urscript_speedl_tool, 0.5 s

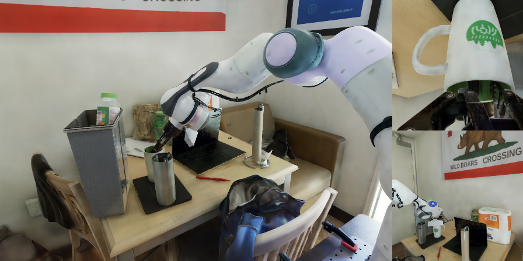R -195 426 886, -64 76 8, -14 -1 -99, 25. Camera 586, -1 36 93, 100 3 0

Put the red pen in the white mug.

speedl(in_tool([-0.001, -0.001, 0.000, 0.01, -0.01, 0.00]), a=5)
rq_move(185)
